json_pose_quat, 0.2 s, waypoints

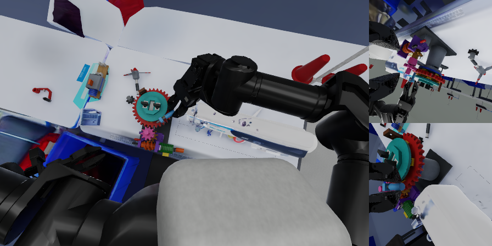R 308 144 214, -35 33 -88, -69 -72 0, 16. L 100 367 187, 68 -67 -31, 44 3 90, 48. Camera 149 58 863, 20 5 -98, 24 -97 0
{"right": {"position": [0.308, 0.144, 0.214], "rotation": [0.093, -0.899, 0.361, 0.232], "gripper": 0.016}, "left": {"position": [0.100, 0.367, 0.187], "rotation": [0.573, 0.683, 0.434, 0.133], "gripper": 0.048}}

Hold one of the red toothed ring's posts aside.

{"right": {"position": [0.311, 0.141, 0.215], "rotation": [0.093, -0.898, 0.363, 0.231], "gripper": 0.000}}
